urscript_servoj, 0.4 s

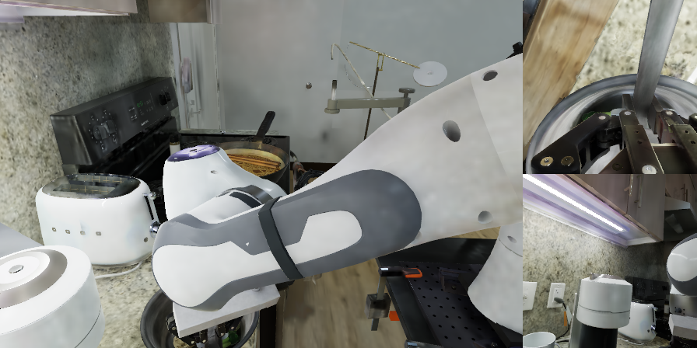R joints 72 62 -65 -115 72 121 31, 562 119 4, -1 4 -100, 89 45 1, 19. Camera 462 489 491, 4 -91 -41, -100 -5 0
servoj([1.2630, 1.0797, -1.1310, -2.0081, 1.2497, 2.1147, 0.5450])
rq_move(201)

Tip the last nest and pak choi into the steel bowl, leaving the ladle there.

servoj([1.2634, 1.0748, -1.1341, -2.0117, 1.2478, 2.1133, 0.5430])
rq_move(255)
